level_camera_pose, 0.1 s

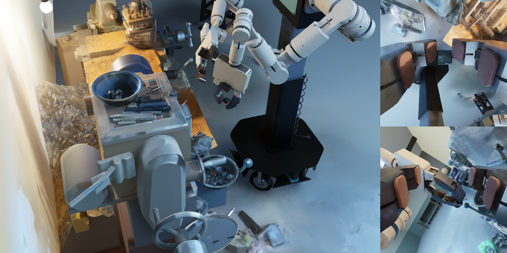R 84 1222 1735, 0 -8 -100, -46 89 -7, 101. L 159 1331 1623, -7 97 25, -80 -21 57, 27. Base. Head 0 35. Camera 2258, 0 67 74, 100 0 0
R521806684500492400454589493101 L540833656493597525420479557027 B500500500 E500500

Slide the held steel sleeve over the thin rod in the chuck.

L534828659489593536422469555026
